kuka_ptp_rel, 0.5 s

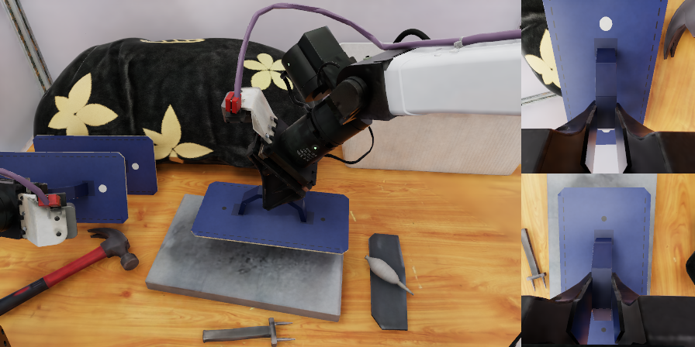R joints 39 93 68 -32 -28 -35, 260 -14 134, 7 68 -73, 99 -12 -2, 20. L joints 27 44 20 -18 42 109, 265 341 125, 79 -35 -50, -54 -1 -84, 20. Camera -155 -23 549, 75 4 -67, 3 -100 -2

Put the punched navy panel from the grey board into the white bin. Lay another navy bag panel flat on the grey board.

R: PTP_REL {A1 -1.16, A2 -2.49, A3 -2.24, A4 0.90, A5 0.46, A6 0.88}
R: GRIP(0.0)
L: PTP_REL {A1 -2.12, A2 -0.81, A3 0.50, A4 -0.96, A5 -1.99, A6 -1.46}
L: GRIP(0.0)
